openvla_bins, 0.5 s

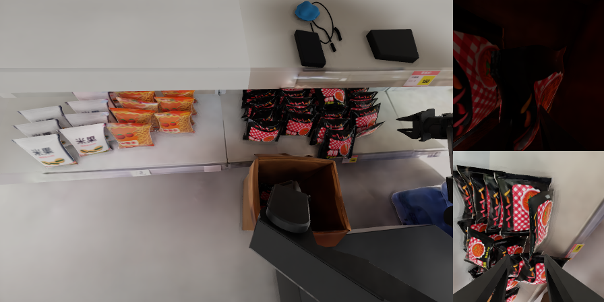R 674 -103 797, -28 -15 95, 28 93 24, 39. L 202 233 839, -8 50 86, 15 86 -49, 24. Camera 820, 10 -36 -93

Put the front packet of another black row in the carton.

128 128 128 128 128 128 101 129 127 126 128 128 128 128
